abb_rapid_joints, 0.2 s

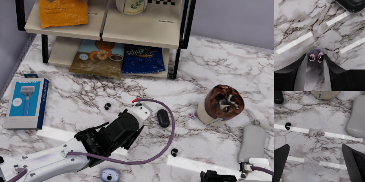R joints 23 41 32 -26 10 6, 241 -228 143, 80 16 -57, 20 -98 0, 104. L joints -41 101 50 3 -10 -12, 321 55 18, 61 -30 -74, -45 -89 0, 28. Camera 156 -5 777, 38 10 -92, 25 -97 0
T_ROB_R: MoveAbsJ [22.7,41.3,32.4,-26.0,9.8,5.9], vmax, fine, tool0;
T_ROB_R: g_MoveTo 104.0;
T_ROB_L: MoveAbsJ [-41.5,101.1,50.0,2.9,-9.7,-11.6], vmax, fine, tool0;
T_ROB_L: g_MoveTo 27.9;

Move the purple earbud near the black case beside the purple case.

T_ROB_L: MoveAbsJ [-41.6,101.3,50.1,3.4,-9.8,-11.6], vmax, fine, tool0;
T_ROB_L: g_MoveTo 22.7;
